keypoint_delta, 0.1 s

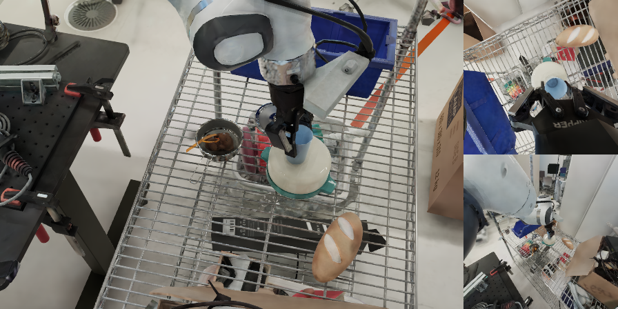R 122 717 511, 20 97 -15, -58 0 -81, 48. Camera 823, 0 83 56, 100 0 0

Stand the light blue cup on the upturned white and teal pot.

R508500502472501471519502536
